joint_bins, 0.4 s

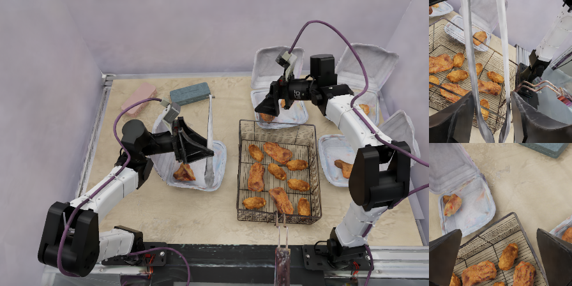R joints 9 102 85 -19 -54 -9, 419 -95 240, 31 88 -36, 82 -44 -37, 88. L joints -15 71 35 40 66 -33, 244 69 264, 16 -99 2, -85 -12 50, 39. Camera -157 3 986, 50 6 -87, 3 -100 -5

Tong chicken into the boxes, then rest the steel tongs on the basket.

141 119 122 124 110 131 254 128 128 128 128 128 128 84
